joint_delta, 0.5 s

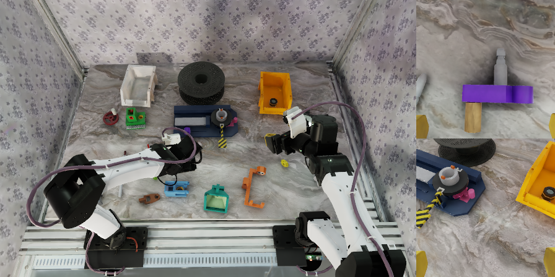R joints 3 51 37 -21 -23 -15, 290 -228 194, 74 41 -53, 48 -88 0, 79. L joints -50 89 49 -34 -22 -54, 249 118 53, 46 6 -89, 16 -99 1, 80. Camera -161 -6 947, 49 1 -87, -1 -100 -1

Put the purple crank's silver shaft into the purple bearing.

R500500500500500500501 L528556486576543544499
